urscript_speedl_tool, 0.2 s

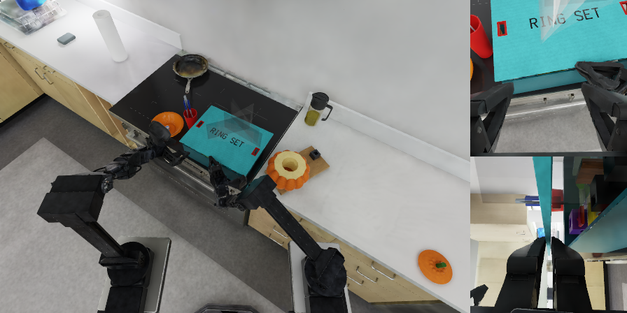R -97 950 556, -25 3 97, 2 100 -3, 5. L -207 831 536, 54 60 59, 74 0 -67, 78. Camera 1082, 1 86 51, 100 -1 0

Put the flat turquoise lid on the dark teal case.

speedl(in_tool([-0.003, 0.023, 0.006, 0.01, 0.01, 0.01]), a=5) # right
rq_move(255) # right
speedl(in_tool([0.000, 0.000, 0.000, 0.00, 0.00, 0.00]), a=5) # left
rq_move(0) # left
